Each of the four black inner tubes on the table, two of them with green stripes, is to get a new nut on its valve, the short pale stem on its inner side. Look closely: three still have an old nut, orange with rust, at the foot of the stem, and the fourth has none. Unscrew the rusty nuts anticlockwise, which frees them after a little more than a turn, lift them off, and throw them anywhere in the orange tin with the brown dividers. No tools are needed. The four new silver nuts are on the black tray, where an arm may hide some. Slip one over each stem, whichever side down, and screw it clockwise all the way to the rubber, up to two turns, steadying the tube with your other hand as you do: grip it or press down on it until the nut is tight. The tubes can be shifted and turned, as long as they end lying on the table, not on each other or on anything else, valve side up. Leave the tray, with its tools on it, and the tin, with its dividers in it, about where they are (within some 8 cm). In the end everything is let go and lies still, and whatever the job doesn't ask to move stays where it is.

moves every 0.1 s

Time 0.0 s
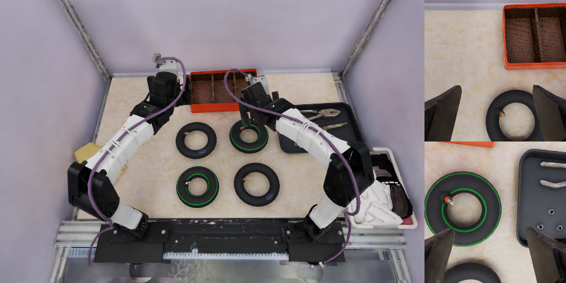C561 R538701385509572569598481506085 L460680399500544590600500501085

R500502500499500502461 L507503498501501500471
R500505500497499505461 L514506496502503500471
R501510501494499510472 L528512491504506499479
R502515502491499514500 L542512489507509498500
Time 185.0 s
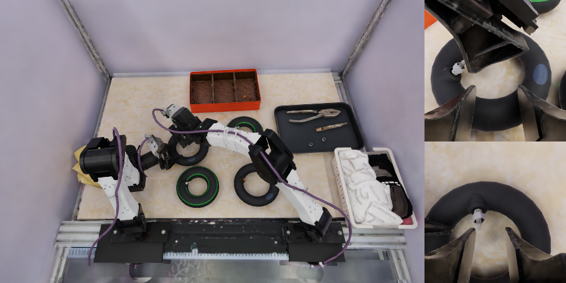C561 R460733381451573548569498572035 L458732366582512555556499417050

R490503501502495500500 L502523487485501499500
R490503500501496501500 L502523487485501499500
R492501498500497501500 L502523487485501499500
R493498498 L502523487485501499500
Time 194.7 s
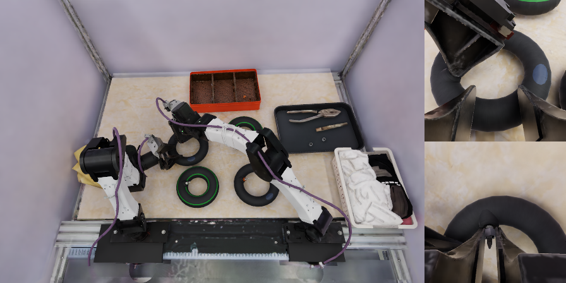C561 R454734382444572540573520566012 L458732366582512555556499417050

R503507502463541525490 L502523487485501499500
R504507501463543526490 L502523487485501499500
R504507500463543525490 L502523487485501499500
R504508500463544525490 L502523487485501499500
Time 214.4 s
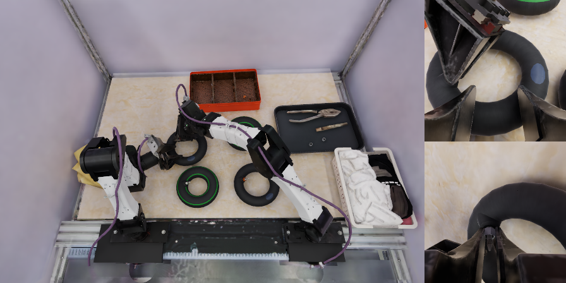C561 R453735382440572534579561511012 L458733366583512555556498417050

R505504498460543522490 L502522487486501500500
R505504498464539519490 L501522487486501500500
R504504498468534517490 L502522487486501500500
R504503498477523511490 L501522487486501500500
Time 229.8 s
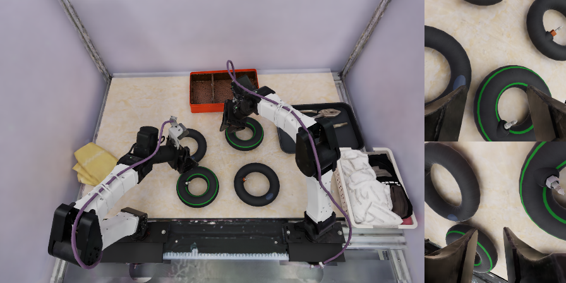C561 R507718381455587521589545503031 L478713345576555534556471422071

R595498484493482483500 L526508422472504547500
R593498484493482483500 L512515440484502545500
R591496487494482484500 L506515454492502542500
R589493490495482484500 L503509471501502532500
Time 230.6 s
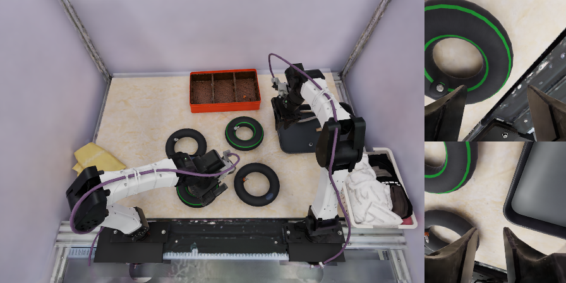C561 R561717381479597509595518524031 L485726318524596512555497417072

R590516493492482482500 L508488505505499500500
R580525493492483484500 L510485505504499497500
R570532492491484485500 L512483504504500495500
R552534492491487488500 L513483503503500495500
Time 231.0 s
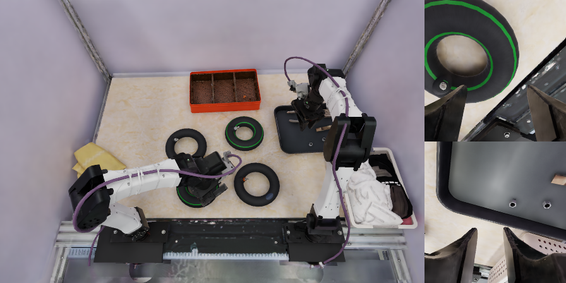C561 R585720382492600506593505536031 L484726319521597515557501418072

R538538490491488490500 L513483503503501494500
R523537490492491493500 L513483503502501494500
R515534491492493494500 L511485503502501495500
R510526492494496496500 L507489501501501496500
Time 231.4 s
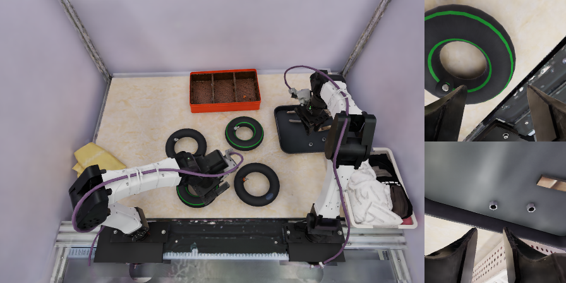C561 R591727382498600503590500544031 L487723320524596517556500417072

R508521493494498497500 L503494499
R505518490494499498500 L500497498
R504515489493499499500 L500498499
R504515488493500499500 L500498499
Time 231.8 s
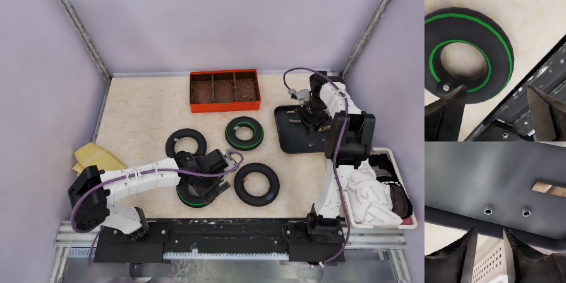C561 R592729383500600505589498545031 L487722320525595517556500417072

R503514487492500499500
R503514487492500499500
R503513488493500500500
R502509490494500500500
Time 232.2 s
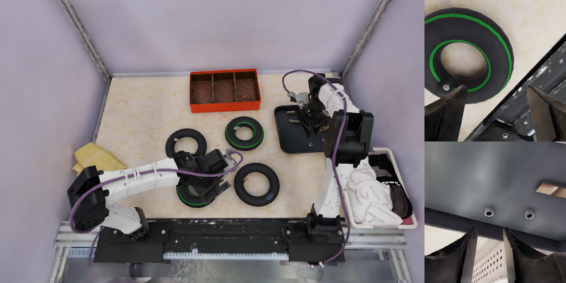C561 R592732381501600501589499545031 L487722320525595517556500417072

R502503494497500500500
R502499497
R501498497
R500498498
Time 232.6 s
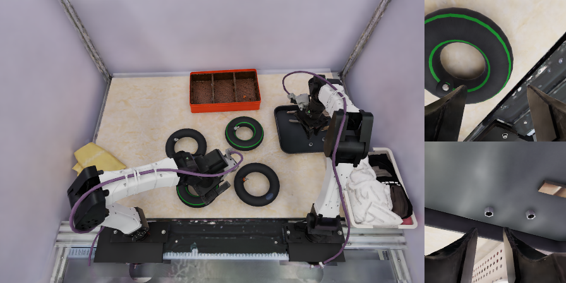C561 R592733381501600499589500545031 L487722320526595517556500417072

R500498498
R500498499
R500498500
R500498500
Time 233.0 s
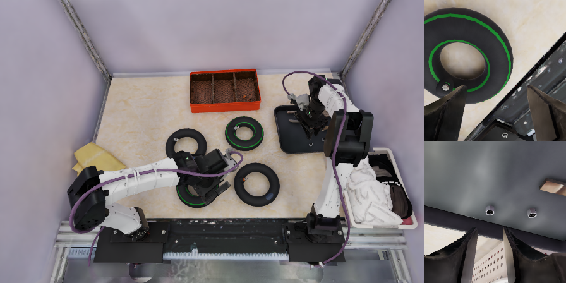C561 R592733380501600498589500545031 L487722320526595517556499417072

hold
hold
hold
R500498501
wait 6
R500506499 L499509498
R501513497500501501500 L499517497
R502518496 L499529496501502500500
R502518499 L501533496
R502515503503501501500 L505532498502503498500
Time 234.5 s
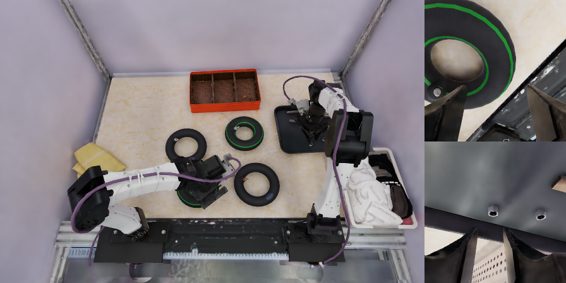C561 R593737377500600494590502544031 L485729318523596515555500417072

R501512505504500500500 L508523501502502497500
R500511506504500500500 L509520503502502497500
R499510506503500501500 L508519503502502498500
R499508506503500501500 L506519502
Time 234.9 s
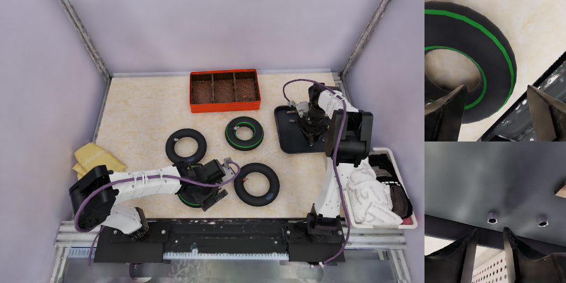C561 R593740376500600495590502544031 L485734318526595516554500416072

R499507506 L505517501
R499509504 L505515501
R498510504 L505514501
R498511504 L504514500
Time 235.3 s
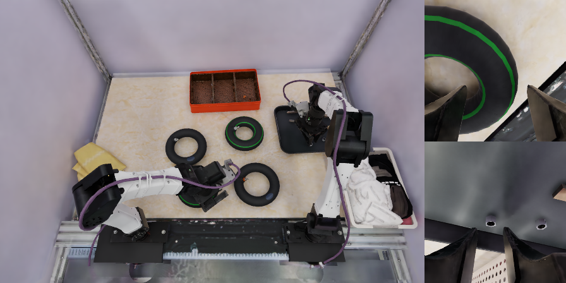C561 R594740377501600497590501544031 L486738318526595517554500416072

R498511504 L503514500
R498512503 L502513500
R498512502 L502510500
R498512502 L502508500
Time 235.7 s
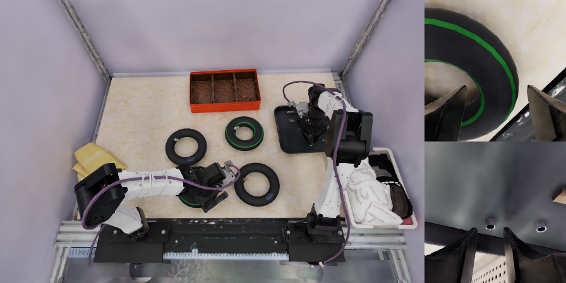C561 R594741377501600497590501544031 L486740318526595517553500415072

R498511503 L502506500
R498510503 L501506500
R498510502 L501506500
R498510501 L501506499
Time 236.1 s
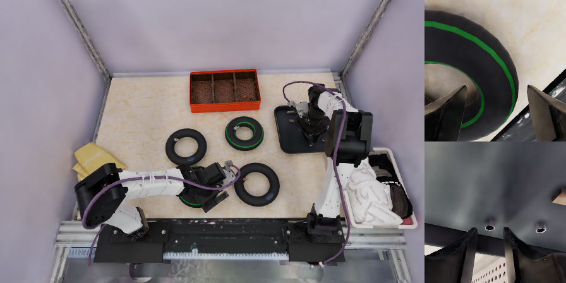C561 R594742378501600498590500544031 L486740318527595517553500415072

R498510501 L500506499
R498509501 L500504499
R498508501
R498505500
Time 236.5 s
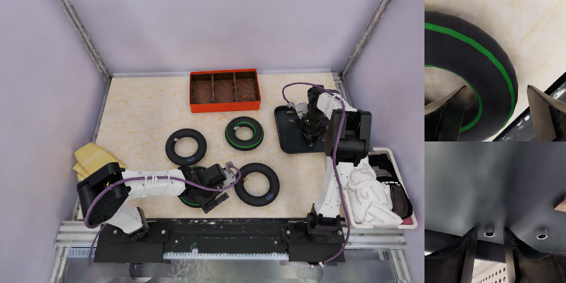C561 R594744378500600498590501544031 L486742318526595516553500415072

R499502500
hold
hold
hold
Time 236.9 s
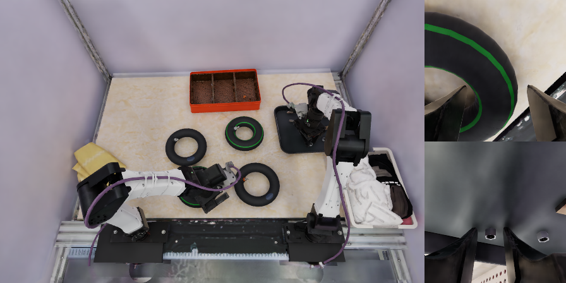C561 R593744378500600498590501544031 L487742318526595516553500415072

L499500500500501500460
L499500500500501500460
L499500500500501500460
L499500500500500500460
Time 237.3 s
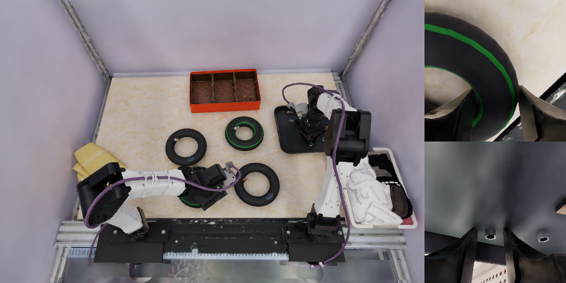C561 R593744378500600498590501544031 L486742318526595517552500415048

L499499501500500500460
L500499500500500500460
L502496501
L503492502500501500490
L511488506500503500490
L518485510500505500490
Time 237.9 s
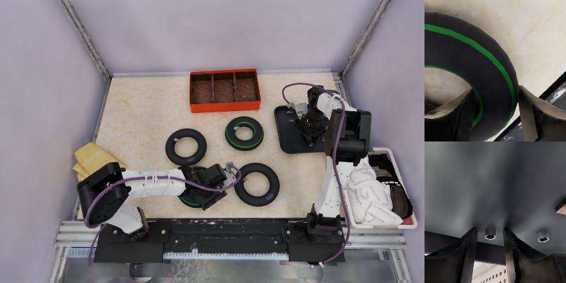C561 R593744378500600498590501544031 L487742318526595516551500414048

L524485513501506500490
L526486515501506498490
L522489513501505498490
L517493511500504499490
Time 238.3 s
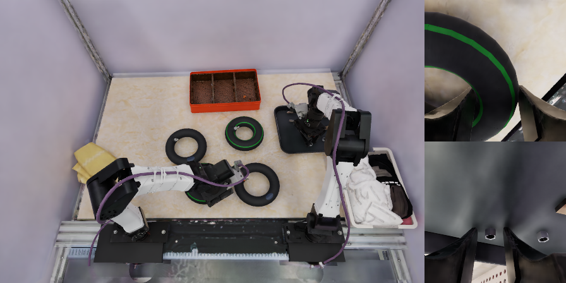C561 R593744378500600498590501544031 L492740320526595514546501411048

L516494510500503499490
L515494510
L512496509
L510497508
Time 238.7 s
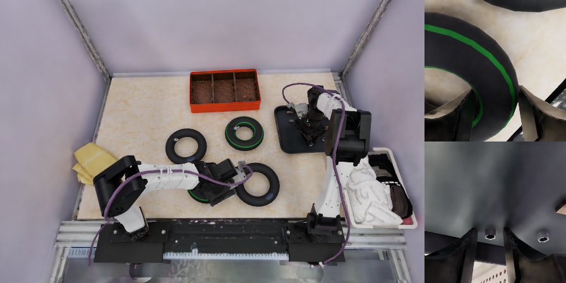C561 R593744378500600498590501544031 L494742321525596512542500409048

L509498508501500497490
L509500508501499497490
L508499507501499497490
L508499507501499497490
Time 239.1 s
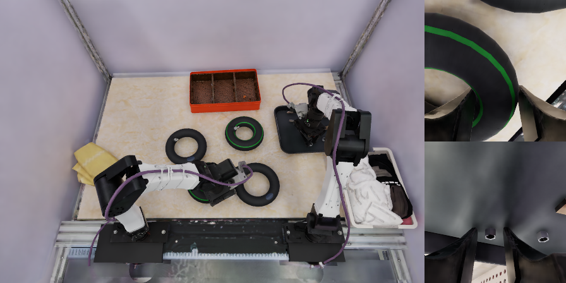C561 R593744378500600498590501544031 L494742321526596512542501409048

L508499507501499497490
L508499507501499497490
L508498507501499497490
L508499507501499497490
L508499507501499497490
L508499507501499497490
L507499506501499497490
L507499506
L507499506
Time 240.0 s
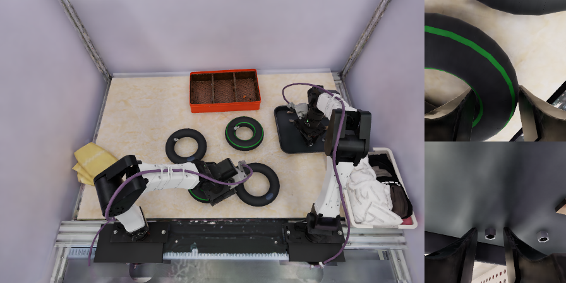C561 R593744378500600498590501544031 L495742321526596512542500409048

R500499501500500499469 L507499506
R500499501500500499469 L506499505
R500499501500500500480 L506499505
R500499501501500500490 L506499504
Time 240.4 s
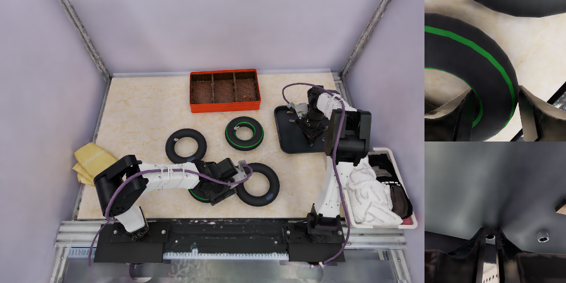C561 R593744378500600498590501544011 L495742321527596512542500409048

R500499501501500500490 L505499505
R500499501501500499490 L505499504
R499491500 L505499504501499499519
R498483499 L505499504501499499519
R490467496502497503490 L505491504501499499518
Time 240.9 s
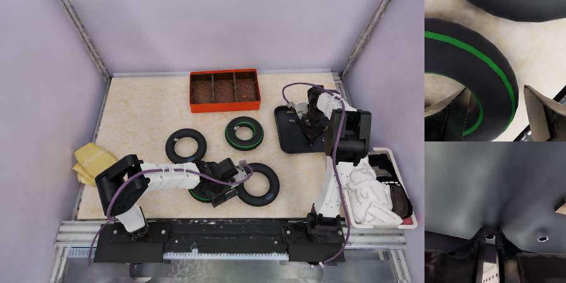C561 R593744378500600498590501544011 L496743322527595513542500409065

R482452493505493505490 L503481503
R464441483507489508490 L502464503502499499500
R445435475509485511490 L499451501502498499500
R427446465509482514490 L494447500508492494500
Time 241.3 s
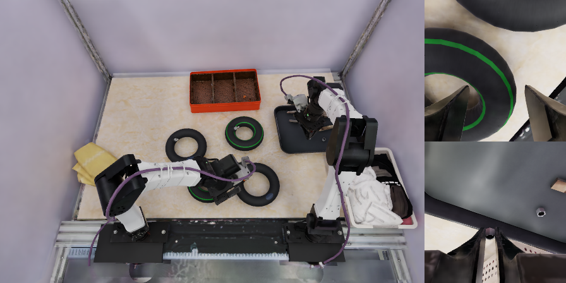C561 R585727377495600509585500552011 L499736324530594514543500410066

R419462455505482515490 L491448498514486489500
R418478451503483515490 L487454498519481485500
R419486454503484515490 L486463496521478484500
R419491455505486515490 L486469499521476484490
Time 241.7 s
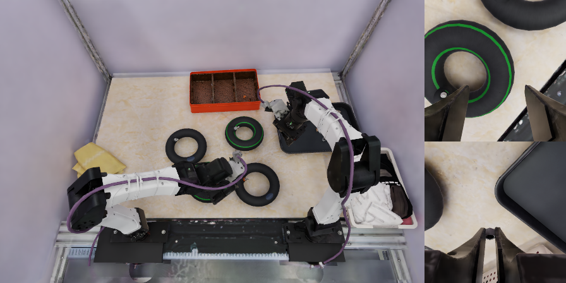C561 R561718364482598511571506570011 L497723323541584535554509416065

R418491460507487516490 L489469504523474482490
R417492463508488516490 L486468507524473480493
R416493466509489517490 L483467509524472478500
R416496467509489517490 L476475511525472477500
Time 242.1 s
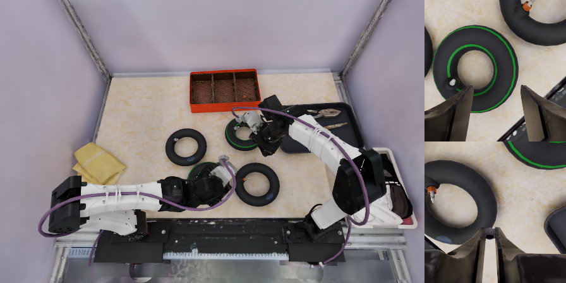C561 R536716352468594514557507582011 L495715322545567559570515430057

R416498467508489517490 L472483512525471477500
R415498469508489517490 L472499511525471477500
R414499471509489518490 L477507511526471476500
R422502476508491517490 L484509511524473476500
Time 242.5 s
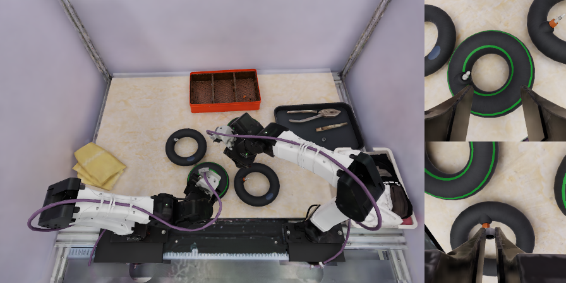C561 R514716342456588515542506590011 L489717323542546578583516446057

R430507482507493515490 L489506511523475476500
R444512491506496511490 L494499510519478477500
R453517495505497509490 L495495508517481477500
R465516498504498507490 L496492505513485480500
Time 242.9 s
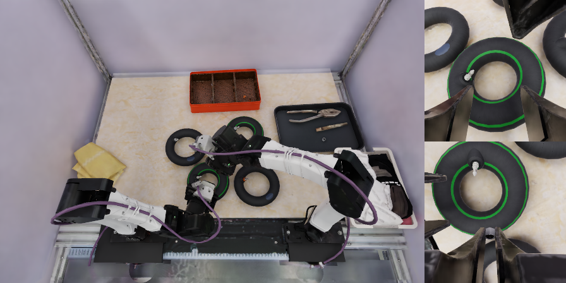C561 R495718337444582515532504595011 L487723325532523592593512465057

R474514500503499506490 L495492504510488484500
R482512502502500505490 L495491502507491488500
R488511501501500504490 L494492502506493491500
R492510499 L492495500504495494500
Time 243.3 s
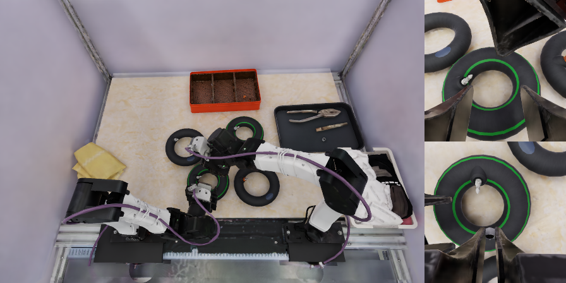C561 R490719338441579516530503595011 L488722326528514595596503472057

R494509498 L491498500503496497500
R495508498 L491498500503497500500
R496509497 L491499499503497500500
R496509497 L492500500502498500500
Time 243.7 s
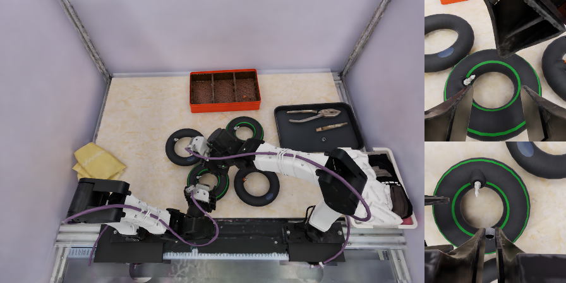C561 R490720338440578517530503595011 L487721326526512596596502474057

R497508497 L494500500
R497504497 L497500501
R498501498
hold
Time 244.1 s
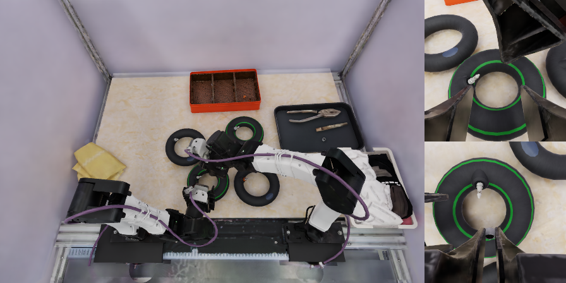C561 R489722337440578516530503595011 L486721326525511596597503475057

hold
hold
hold
hold
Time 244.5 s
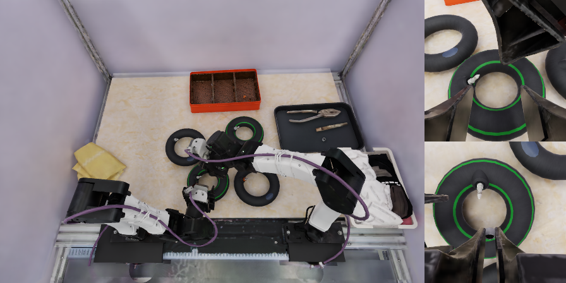C561 R489722337440578516531504595011 L486721326525511596597502475057

hold
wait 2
R497501499504495499490 L499508497500499501500
R494502498508489498490 L499516495
R491504497512485498490 L498523493500498501500
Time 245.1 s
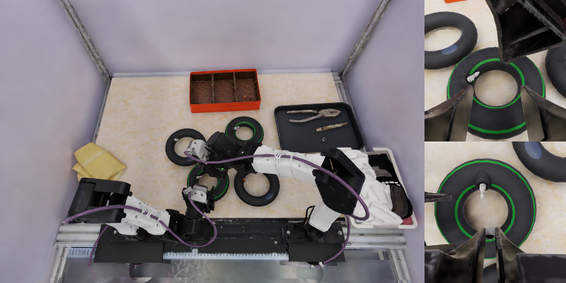C561 R488722336439578516527501596011 L485723326525512596597501475057

R489505499515482497490 L498526492501497502500
R488507501517481497490 L500521494501497501500
R489508503518480497490 L502515497501497499500
R489507504518480497490 L502512498500499500500
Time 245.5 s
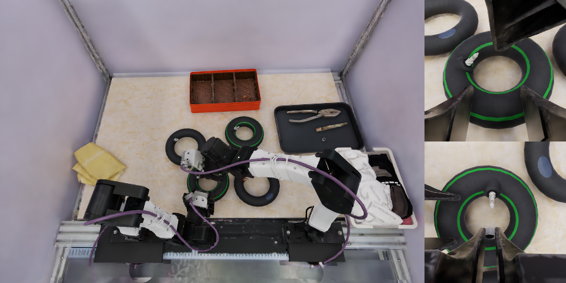C561 R485723334438577514509490599011 L485730324523512597597502477057

R489507504518480497490 L502512497498501502500
R488506504518481497490 L503516495495504506500
R489506503518482498490 L503520494493505508500
R491505504515485498490 L503522493492506508500
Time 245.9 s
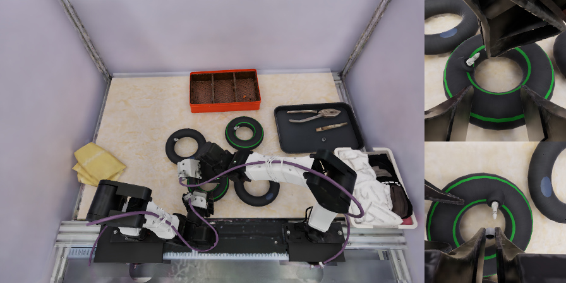C561 R482725333437577513491476597011 L484730324522511597598500478057

R494504506511490499490 L503524492491507509500
R495503507507494499490 L502527491490508510500
R496503507505497499490 L502530490489508511500
R496504506504498499490 L502533489488509511500
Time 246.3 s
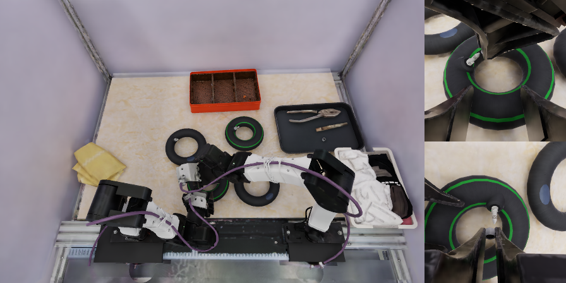C561 R481726333437577512485472595011 L484730324522511597598500478057

R496503506504499499490 L502534489487509512500
R496502506504499500490 L502534489487509512500
R495501506503499500490 L502534489487509512500
R495500506503499500490 L502534489487510512500
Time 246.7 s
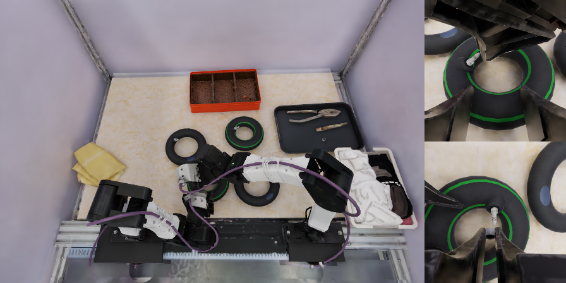C561 R480727334437577513484471595011 L484730324522511597598500478057

R496501505 L502534489487509512500
R496499505503499500490 L502534489487510512500
R496498505503500501490 L502534489487510512500
R496498505503500501490 L502534489487510512500
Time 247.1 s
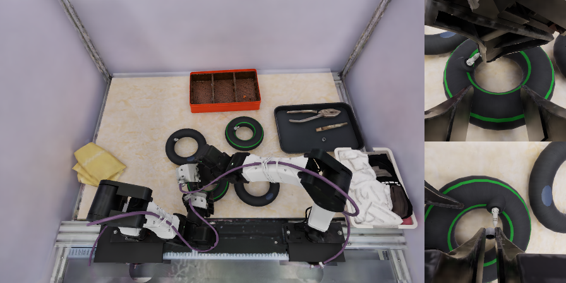C561 R480727334437577513484472595011 L484730324522511597598500478057

R496498505503500501490 L502534489487509512500
R497499504 L502534489487509512500
R498499503 L502534489487509512500
R499499502 L502534489487510512500
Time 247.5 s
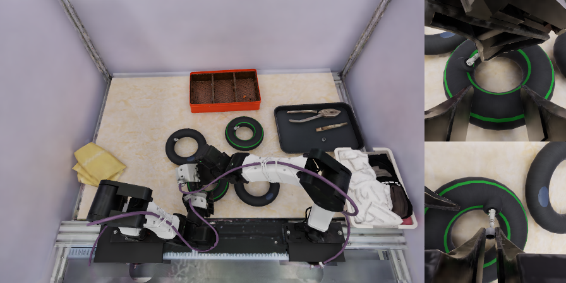C561 R480727335437577514484470594011 L484730324522510597598500478057

R499498502 L502534489487510512500
R499498501 L502534489487510512500
R499498501 L502534489487510512500
R499498501 L502534489487510512500
R499498501 L502534489487509512500
R499498501 L502534489487510512500
R499498500 L502534489487510512500
R499498500 L502534489487510512500
R499498501 L502534489487509512500
R499498501 L502534489487510512500
R499498500 L502534489487510512500
L502534489487510512500
L502534489487510512500
L502534489487510512500
R499500500 L502534489487510512500
R498501500 L502534489487510512500
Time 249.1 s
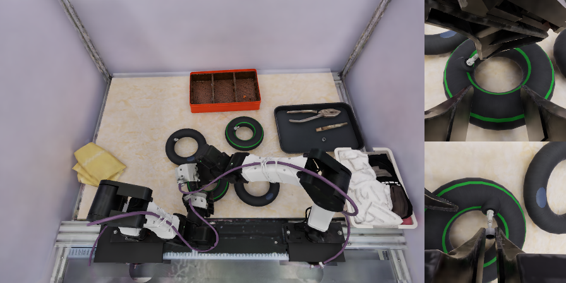C561 R479727335437576515484469594011 L484730324522510597598500478057

R497503500 L502534489487510512500
R496505500 L502534489487510512500
R496507500 L502534489487510512500
R494507501 L502534489487510512500
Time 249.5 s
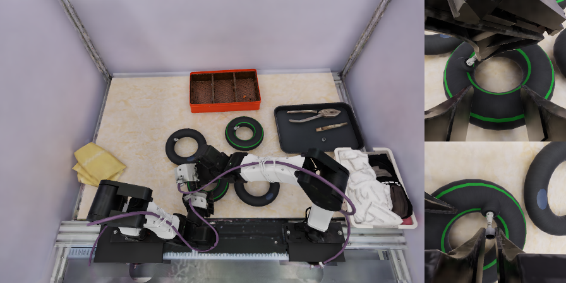C561 R479728335437577514484469594012 L484730324522510597598500478057

R493506501 L502534489487510512500
R492507501 L502534489487510512500
R494506501 L502534489487510512500
R494506502 L502534489487510512500
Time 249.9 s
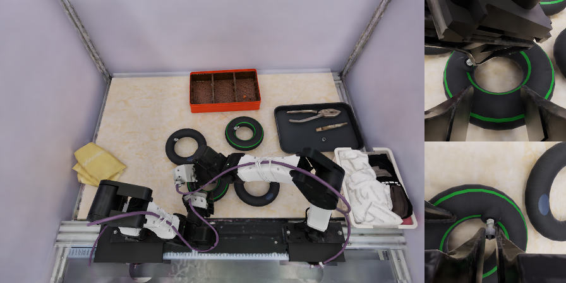C561 R477730335437577514483469594012 L484730324522510597598500478057

R494506502 L502534489487510512500
R494506502 L502534489487510512500
R495506502 L502534489487510512500
R496504502 L502534489487510512500
